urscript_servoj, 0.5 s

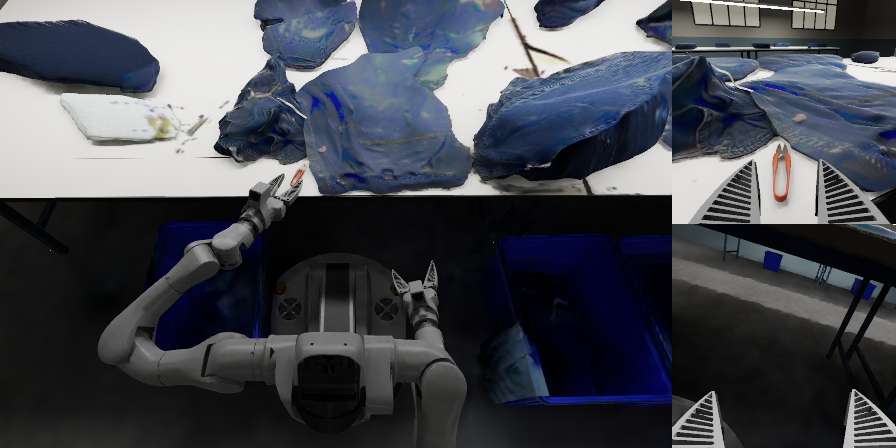R joints -156 6 5 -167 -19 -25 18, 353 -257 -163, 91 1 -41, 13 -95 27, 119. L joints 90 75 -18 -145 -100 33 32, 565 140 41, 87 -39 -29, -41 -91 1, 57. Camera -154 -37 990, 51 3 -86, 1 -100 -3
servoj([-2.7231, 0.1133, 0.0956, -2.9126, -0.3378, -0.4330, 0.3117]) # right
rq_move(2) # right
servoj([1.5736, 1.3052, -0.3068, -2.5271, -1.7486, 0.5824, 0.5605]) # left
rq_move(134) # left

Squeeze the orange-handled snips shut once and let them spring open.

servoj([1.4878, 1.2977, -0.2650, -2.5080, -1.7569, 0.6080, 0.5591]) # left
